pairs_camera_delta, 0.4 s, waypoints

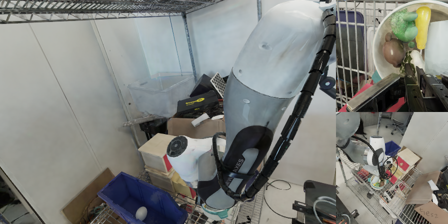R 162 333 654, 40 70 59, -38 72 -58, 10. Camera 615, -25 -90 -36

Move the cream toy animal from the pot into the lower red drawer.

position x=-4 y=-1 z=+4 rotation rx=+0.6 ry=-0.4 rz=+0.5 grip=-10
